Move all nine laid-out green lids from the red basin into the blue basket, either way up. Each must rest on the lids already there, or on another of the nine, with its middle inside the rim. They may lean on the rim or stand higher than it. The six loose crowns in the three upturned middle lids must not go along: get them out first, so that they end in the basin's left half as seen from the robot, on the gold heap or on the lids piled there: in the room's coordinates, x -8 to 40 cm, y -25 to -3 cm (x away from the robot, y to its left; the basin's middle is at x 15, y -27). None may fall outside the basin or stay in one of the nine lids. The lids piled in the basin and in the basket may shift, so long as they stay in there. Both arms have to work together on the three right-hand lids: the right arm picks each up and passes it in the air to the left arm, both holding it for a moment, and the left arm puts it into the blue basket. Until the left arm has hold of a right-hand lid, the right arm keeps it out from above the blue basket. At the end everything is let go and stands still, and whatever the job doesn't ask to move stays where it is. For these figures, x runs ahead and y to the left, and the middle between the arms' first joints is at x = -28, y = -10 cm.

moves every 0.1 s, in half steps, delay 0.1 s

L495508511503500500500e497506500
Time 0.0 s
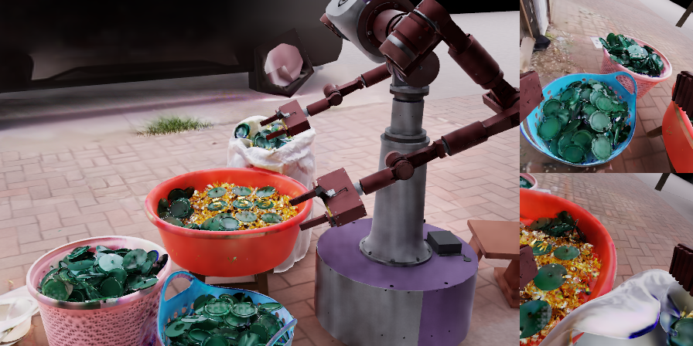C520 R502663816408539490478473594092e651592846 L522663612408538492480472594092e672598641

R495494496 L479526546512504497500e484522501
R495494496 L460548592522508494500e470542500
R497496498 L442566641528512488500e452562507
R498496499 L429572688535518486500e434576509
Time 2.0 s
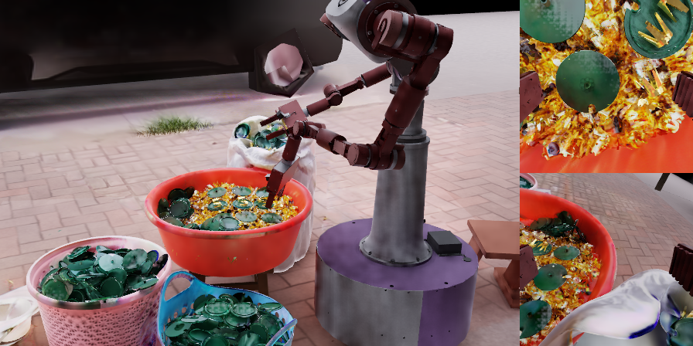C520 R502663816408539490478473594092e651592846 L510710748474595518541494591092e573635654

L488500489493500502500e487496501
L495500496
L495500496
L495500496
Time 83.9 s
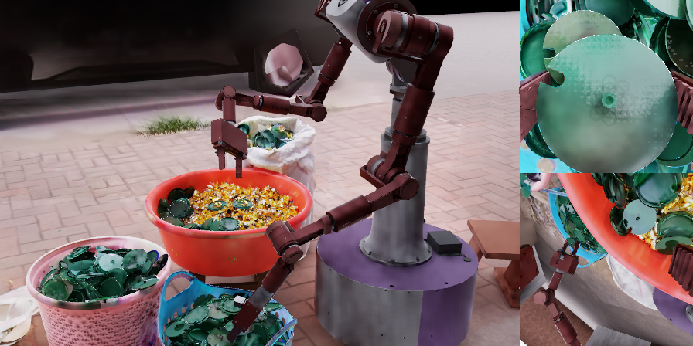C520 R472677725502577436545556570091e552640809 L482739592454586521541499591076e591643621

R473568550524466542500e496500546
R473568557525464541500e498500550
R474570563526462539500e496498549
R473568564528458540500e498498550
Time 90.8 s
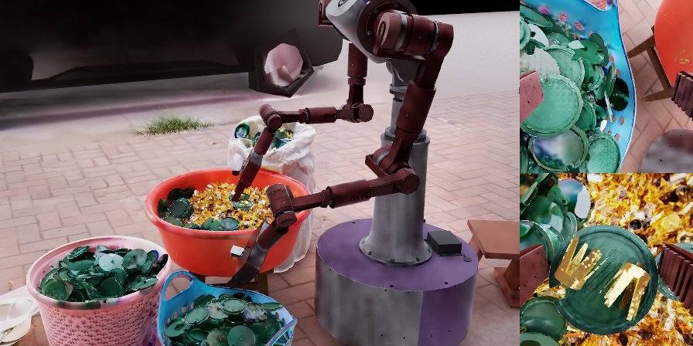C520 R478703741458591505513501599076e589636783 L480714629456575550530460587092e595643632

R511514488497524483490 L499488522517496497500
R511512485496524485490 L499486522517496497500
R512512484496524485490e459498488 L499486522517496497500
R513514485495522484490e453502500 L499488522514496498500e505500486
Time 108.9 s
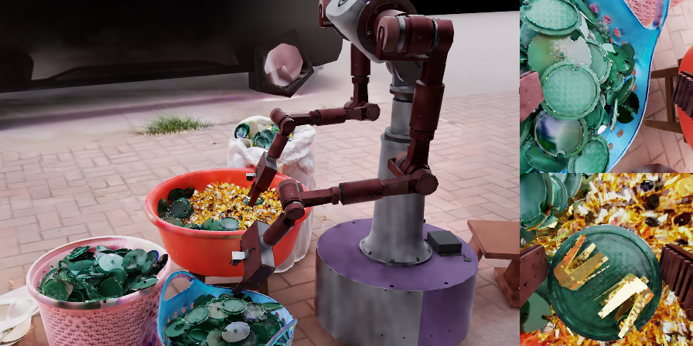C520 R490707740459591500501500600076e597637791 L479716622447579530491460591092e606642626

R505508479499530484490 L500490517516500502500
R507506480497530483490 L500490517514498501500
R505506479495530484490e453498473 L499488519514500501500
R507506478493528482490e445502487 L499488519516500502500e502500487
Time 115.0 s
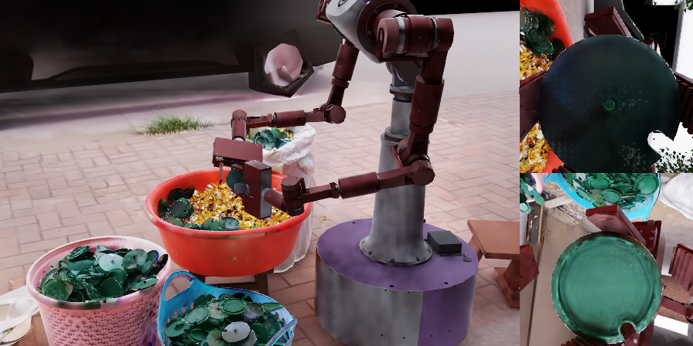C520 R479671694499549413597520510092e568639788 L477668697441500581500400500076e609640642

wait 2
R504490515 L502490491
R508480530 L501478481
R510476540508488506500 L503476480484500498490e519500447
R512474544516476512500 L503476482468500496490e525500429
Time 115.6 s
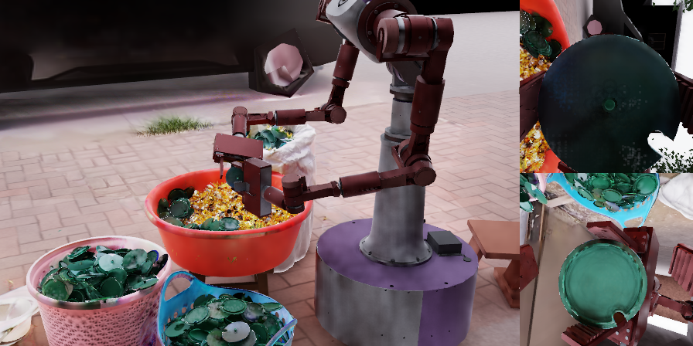C520 R482669700502551414597521514092e566639790 L477663694441503581499400503076e610640638

R510476544518472516500 L504476488462502497490
R506476539517472517500 L504480488462502497490
R507480535518474516500 L502480491463500500490
R506482532520474517500 L500484493463500500490
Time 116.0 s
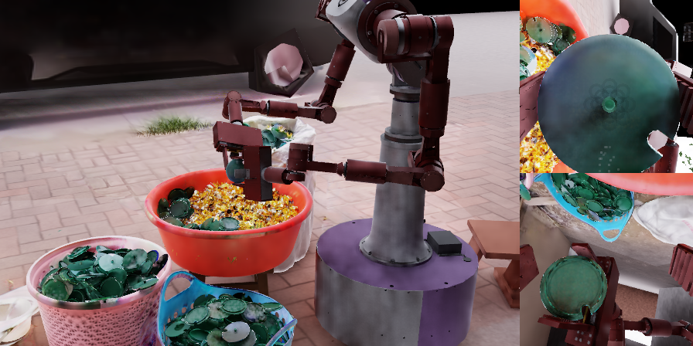C520 R483663708512562423589529536092e557639796 L478659691442527577496405531076e613640628

R507484528518472516500 L501488496462500497490
R505486524518472516500e463490490 L499486494462500497490
R502492514510486510500e485492484 L498492496478500499490e486502499
R500496500 L498496499e494500491
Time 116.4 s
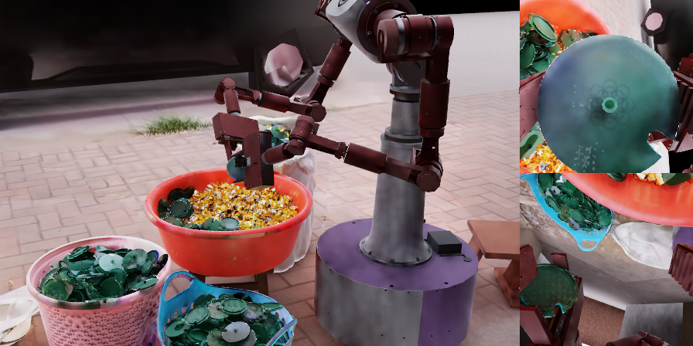C520 R484660713517572433577533555092e550638797 L478656690443545568494415552076e611640628

L500500500
hold
hold
L493522490493500500490e495500494
L480582460478498496490e483502480
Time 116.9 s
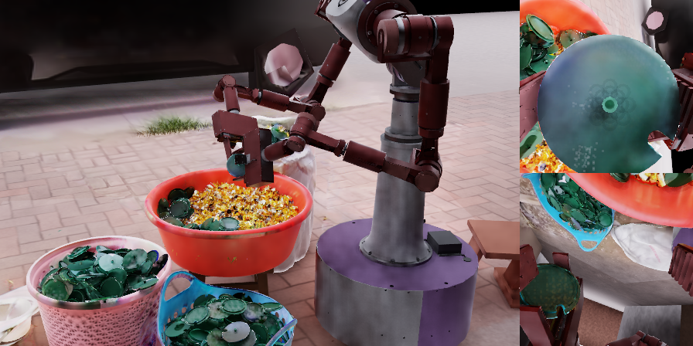C520 R484660713517572433577533555092e549638797 L478658690443547568494416554076e609640626

L467648416458496494490e472504464
L461690367439496492490e460504453
L461708323425498490490e451502445
L468696290422500492490e448498439
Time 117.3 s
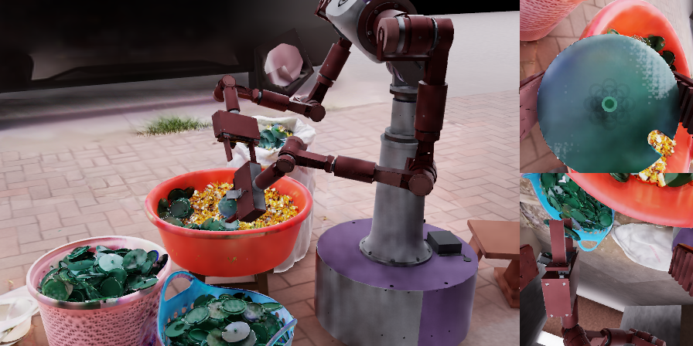C520 R484660713517572433577533555092e549638797 L470697663446574540488446584076e603641618

L473664272423502493490e451494442
L482622284432504492490e455492450
L489578326448506494490e465492460
L495542392468504496490e481494476
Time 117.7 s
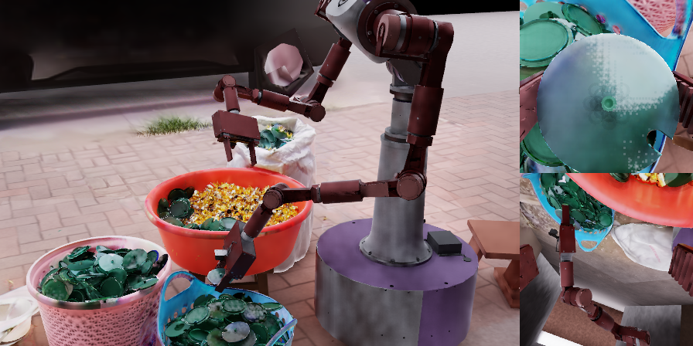C520 R484660713517572433577533555092e549638797 L467726619450587500489494599076e594640608

L498514459488500499490e492498491
L499502494
hold
hold
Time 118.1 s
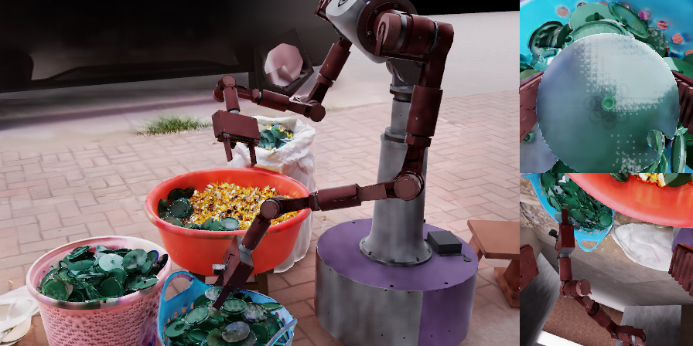C520 R484660713517572433577533555092e549638797 L467727613451587495490500599076e592639606

hold
R506494509 L500508500
R510488517 L500516500
R510488520 L500516500
R511486518e515500483 L500514500
R506492509e513498479 L500508500500500500517
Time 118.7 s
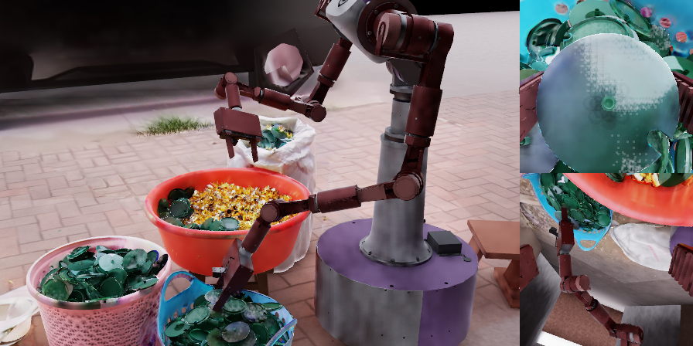C520 R486657717516573433577533554092e551638797 L466730612450587495490500599076e592639606

L500502500500500500517
L500500500500500500506
hold
hold
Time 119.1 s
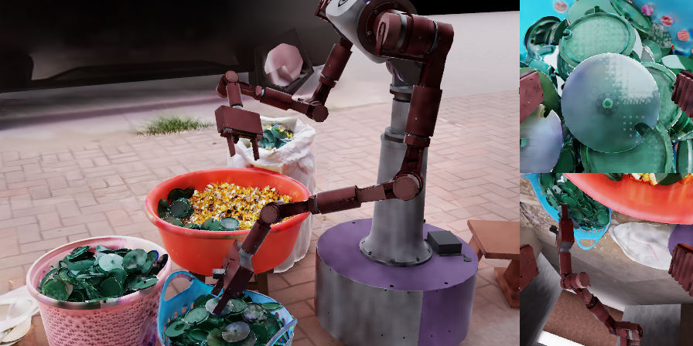C520 R486657717517572433577533554092e552638795 L466731612450587495490500599092e592639606

hold
R508490516 L500480500
R518480530 L500460500
R527470545 L508440499
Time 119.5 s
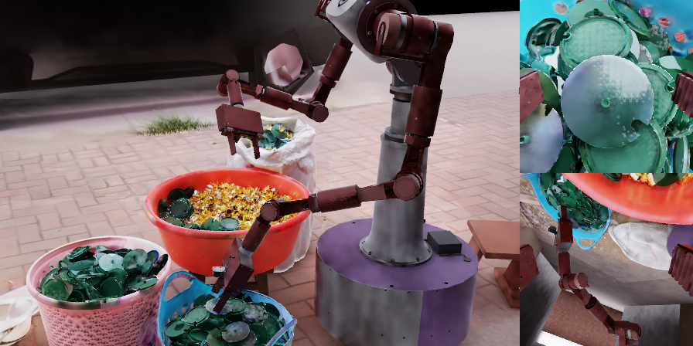C520 R487655719516573433577533555092e553639796 L466728614450587495490500599092e593639606

R533462554e519504504 L512426501
R537454564e520504507 L520414500
R542448571 L527408500
R541448572 L529404501
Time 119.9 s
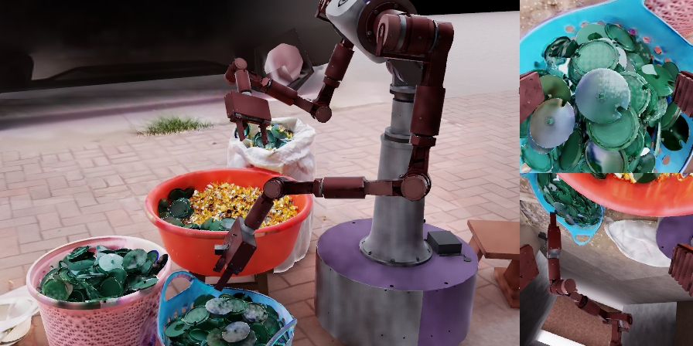C520 R496645733517572433577533555092e557640799 L470708614450586495490500599092e597638603

R541450572 L527402500
R537456562 L523418499
R529464551e493502550 L520436500
R514480528e491502543 L510466500
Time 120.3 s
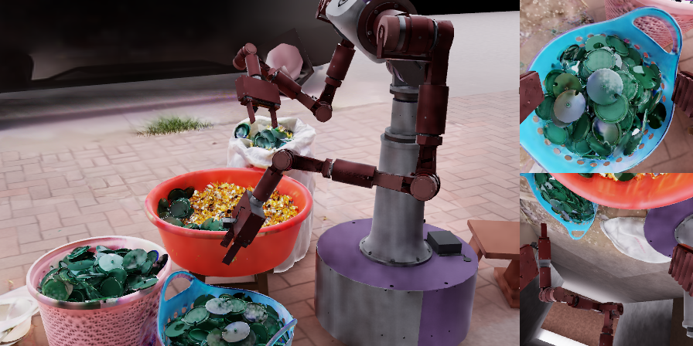C520 R503636746517572433577533555092e558640804 L474692614450586495490500599092e601637600

R504496508 L503494500
hold
hold
hold
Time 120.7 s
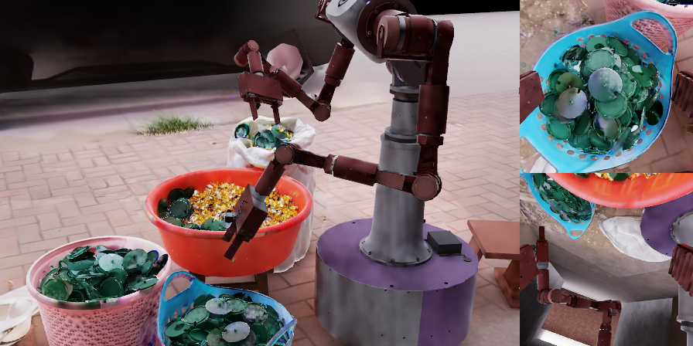C520 R504635748517572433577533554092e558641809 L475689614450586495490499599092e602637600

hold
hold
hold
hold
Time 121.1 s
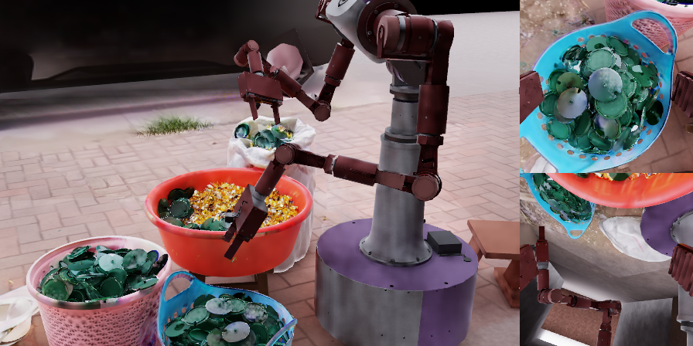C520 R504635748517572433577533554092e558641809 L475689614450586495490499599092e602637600

hold
hold
hold
hold
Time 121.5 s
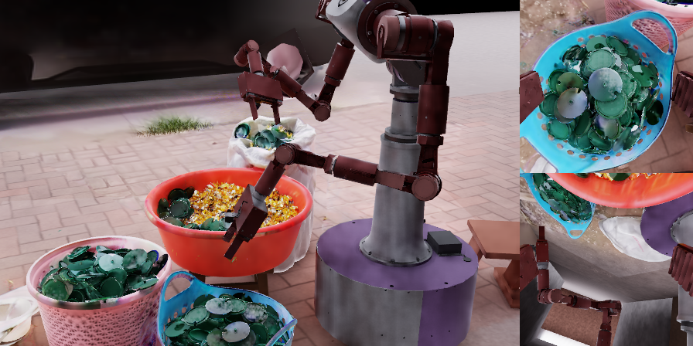C520 R504635748517572433577533554092e558641809 L475689614450586495490500599092e602637600

hold
hold
hold
hold
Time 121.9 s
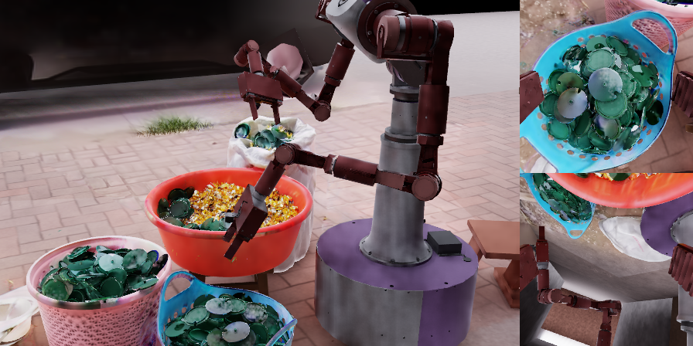C520 R504635748517572433577533554092e558641809 L475689614450586495490500599092e602637600

done
